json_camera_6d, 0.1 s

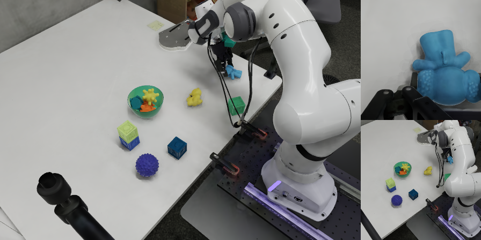R 233 -234 1356, 42 75 51, -46 66 -59, 71. Camera 955, 0 -61 -79
{"arm": {"position": [0.233, -0.234, 1.356], "rotation": [0.785, -0.015, -0.619, -0.455, 0.664, -0.593], "gripper": 0.071}}

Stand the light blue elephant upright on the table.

{"arm": {"position": [0.234, -0.232, 1.357], "rotation": [0.784, -0.016, -0.620, -0.457, 0.662, -0.594], "gripper": 0.031}}
